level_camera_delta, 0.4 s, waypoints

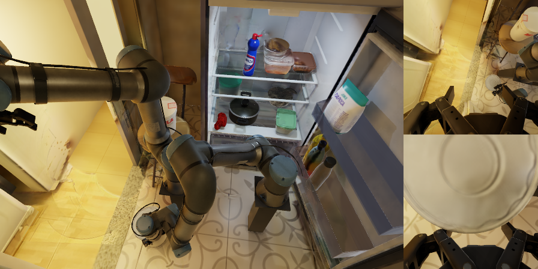R -229 1301 365, 6 99 10, 83 -10 55, 88. L -565 536 470, 0 95 33, 99 -4 13, 88. Camera 1384, 0 77 64, 100 0 0

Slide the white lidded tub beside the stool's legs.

R410500580514581494500 L500500500500500500500
